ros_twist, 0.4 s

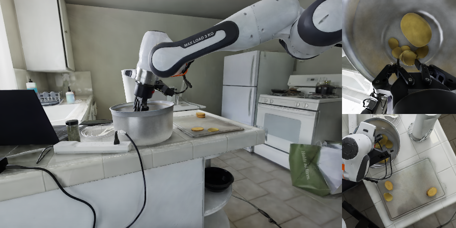R 795 286 67, 29 10 -95, -87 44 -22, 57. Camera 219 692 243, 67 -71 -21, -73 -68 -3

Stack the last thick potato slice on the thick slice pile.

twist: {linear: {x: -0.071, y: -0.113, z: 0.171}, angular: {x: -0.07, y: 0.15, z: 0.08}}
gripper: {position: 0.069}
